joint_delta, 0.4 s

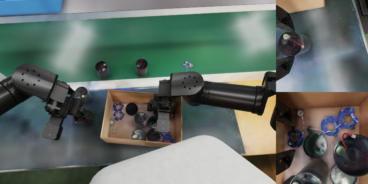R joints -70 -34 100 -95 31 -12 69, 386 -87 20, 4 -1 -100, 16 99 0, 58. L joints -79 58 -97 -97 -46 -58 -51, 370 262 76, 0 0 -100, 29 96 -1, 59. Camera 148 28 861, 38 -2 -93, -7 -100 0

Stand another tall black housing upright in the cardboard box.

R483480485452481513532499 L470512503482549485462493
